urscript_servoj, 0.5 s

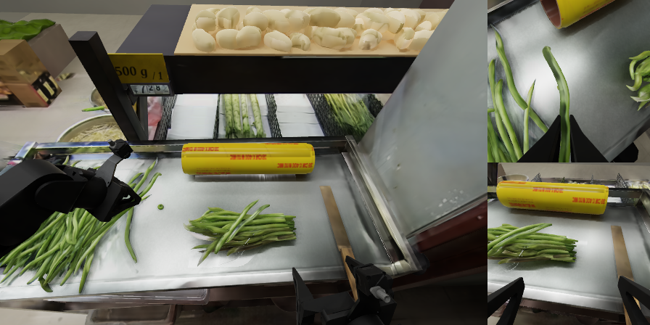R joints -4 21 -17 -113 -31 15 61, 438 -329 128, 87 14 -48, 16 -99 0, 99. L joints 63 -19 -64 71 67 12 -68, 594 43 106, 32 -34 -88, -55 -83 12, 9. Camera 367 -176 523, 61 -5 -79, -4 -100 3
servoj([-0.0768, 0.3639, -0.2991, -1.9652, -0.5467, 0.2583, 1.0670]) # right
rq_move(2) # right
servoj([1.1062, -0.3315, -1.1215, 1.2348, 1.1639, 0.2049, -1.1787]) # left
rq_move(232) # left

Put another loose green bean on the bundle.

rq_move(0) # right
servoj([1.1136, -0.1896, -1.1383, 1.1582, 1.1640, 0.1955, -1.1685]) # left
rq_move(244) # left
